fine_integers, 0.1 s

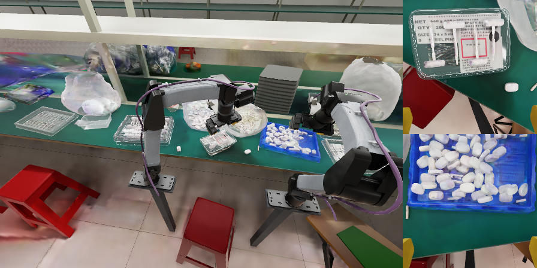R 238 -347 208, 47 -7 -88, -14 -99 0, 92. L 212 13 193, 30 -1 -95, 56 -81 18, 92. Camera -344 25 692, 70 11 -70, 15 -99 0
23814,-34655,20761,30010,-2173,7660,9219,21162,1262,19301,28581,9358,4364,9181

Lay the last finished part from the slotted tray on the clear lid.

23794,-34654,20759,29997,-2164,7637,9251,22135,2491,19114,28670,10224,5747,9300
